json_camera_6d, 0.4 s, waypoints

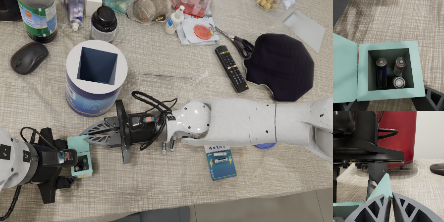R -183 58 602, -97 11 -22, -17 -95 27, 2. L -220 130 621, 23 23 95, 17 95 -28, 49. Camera 704, 32 -31 -89
{"right": {"position": [-0.183, 0.058, 0.602], "rotation": [0.178, -0.303, -0.936, -0.171, -0.947, 0.273], "gripper": 0.002}, "left": {"position": [-0.220, 0.130, 0.621], "rotation": [0.959, -0.227, -0.172, 0.174, 0.945, -0.276], "gripper": 0.049}}

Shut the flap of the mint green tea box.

{"right": {"position": [-0.169, 0.104, 0.580], "rotation": [0.193, -0.307, -0.932, -0.178, -0.945, 0.274], "gripper": 0.002}, "left": {"position": [-0.220, 0.130, 0.621], "rotation": [0.959, -0.225, -0.170, 0.173, 0.946, -0.276], "gripper": 0.046}}
